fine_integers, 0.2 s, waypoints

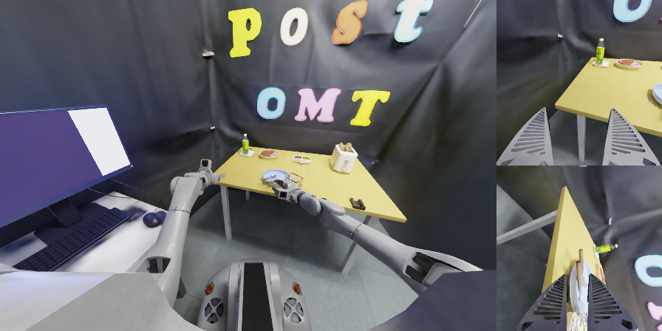R 494 -142 72, 89 35 -31, 37 -14 92, 41. L 514 234 131, 90 1 -44, 0 -100 -2, 119. Base. Camera -242 24 588, 89 0 -46, 0 -100 0
49438,-14161,7194,14643,16209,14226,4085,51387,23442,13133,-26505,237,-16541,11857,0,0,0

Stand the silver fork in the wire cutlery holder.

49767,-14057,6929,14334,16451,14101,4176,51389,23442,13135,-26508,237,-16534,11857,-11,-6,-2
